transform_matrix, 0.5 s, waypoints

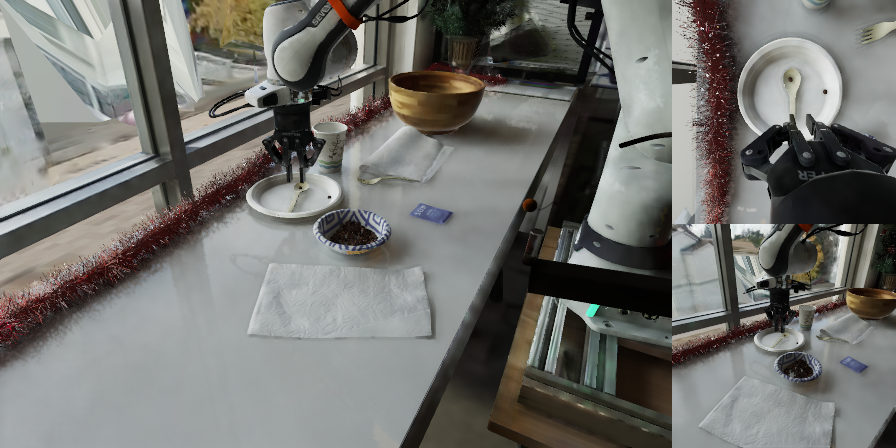R 620 -5 71, -1 0 -100, -95 -30 1, 25. Camera 103 737 489, 42 -75 -51, -87 -49 0
matrix: 0.298 -0.954 -0.013 0.620 -0.955 -0.298 -0.003 -0.005 -0.001 0.013 -1.000 0.071; gripper: 0.025

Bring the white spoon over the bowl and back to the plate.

matrix: 0.339 -0.941 0.000 0.626 -0.941 -0.339 -0.004 -0.007 0.003 0.001 -1.000 0.019; gripper: 0.026
